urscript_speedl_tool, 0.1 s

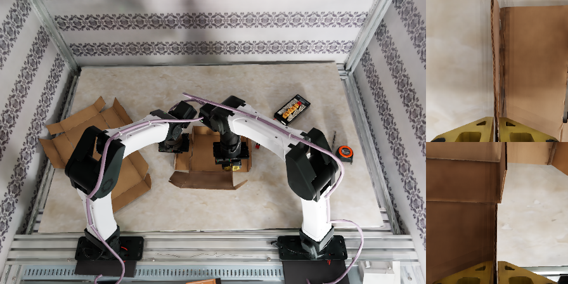R 43 851 401, 5 98 -18, 100 -5 3, 1. L -146 922 511, -6 96 26, 100 7 -4, 1. Camera 966, -1 87 50, 100 2 0

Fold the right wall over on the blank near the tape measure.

speedl(in_tool([0.000, 0.004, 0.000, 0.00, 0.00, 0.00]), a=5) # right
rq_move(255) # right
speedl(in_tool([0.000, 0.000, 0.000, 0.00, 0.00, 0.00]), a=5) # left
rq_move(255) # left
